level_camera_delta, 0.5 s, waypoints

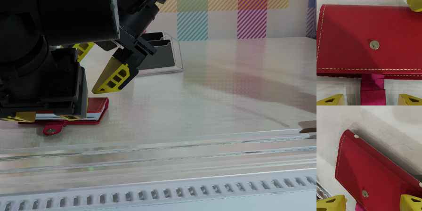R -101 133 556, -60 77 -22, 72 64 27, 40. L -129 154 472, 3 72 70, 100 -3 -2, 40. Camera 180, 0 30 95, 100 1 0

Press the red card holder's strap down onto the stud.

R499522496498483500474 L486476499477498468501
